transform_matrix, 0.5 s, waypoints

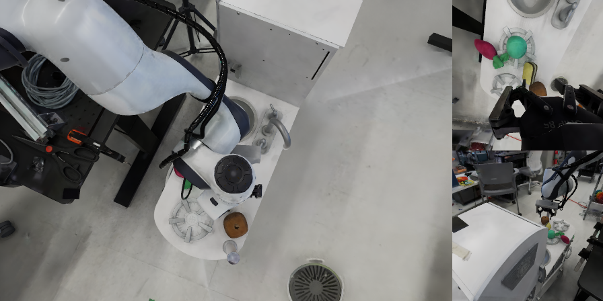R 689 -55 122, 3 0 -100, 91 40 3, 74. Camera 702 -129 1021, -10 19 -98, 89 46 0
matrix: -0.403 0.915 0.028 0.689 0.915 0.403 0.003 -0.055 -0.009 0.027 -1.000 0.122; gripper: 0.074

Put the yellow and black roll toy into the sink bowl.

matrix: -0.343 0.939 0.001 0.676 0.939 0.343 0.004 -0.073 0.003 0.002 -1.000 0.117
